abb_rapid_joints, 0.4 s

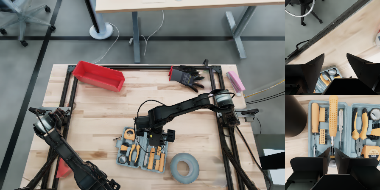R joints 9 119 86 -51 -18 -70, -109 -63 53, -32 6 -95, 18 98 0, 9. L joints -46 122 99 -67 0 77, -295 179 77, 0 0 -100, 55 84 0, 65. Camera -309 -19 1014, 43 2 -90, 1 -100 -2
T_ROB_R: MoveAbsJ [8.9,118.7,86.0,-51.5,-17.9,-70.3], vmax, fine, tool0;
T_ROB_R: g_MoveTo 9.1;
T_ROB_L: MoveAbsJ [-45.8,121.7,98.7,-66.6,-0.3,76.9], vmax, fine, tool0;
T_ROB_L: g_MoveTo 64.9;

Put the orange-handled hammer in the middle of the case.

T_ROB_R: MoveAbsJ [7.5,119.5,83.8,-47.9,-21.2,-71.4], vmax, fine, tool0;
T_ROB_R: g_MoveTo 0.0;
T_ROB_L: g_MoveTo 64.6;
